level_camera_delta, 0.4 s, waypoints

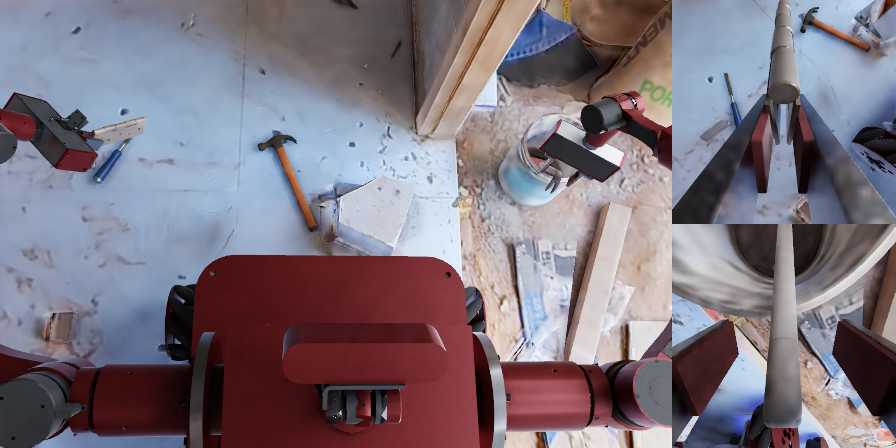R 606 1269 479, -7 99 -12, 87 0 -50, 62. L -416 1087 457, 35 90 25, 71 -8 -70, 11. Camera 1479, 6 96 26, 100 -6 0

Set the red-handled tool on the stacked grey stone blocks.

R501511499500500500438 L500500500500500500489
